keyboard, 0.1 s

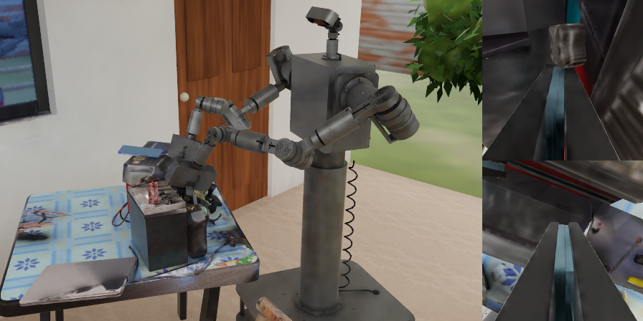R -215 732 1810, -25 94 -25, -70 0 71, 0. L -218 767 1720, -47 87 17, -83 -36 -43, 0. Camera 956, 0 34 94, 100 0 0

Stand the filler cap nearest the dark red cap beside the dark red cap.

-
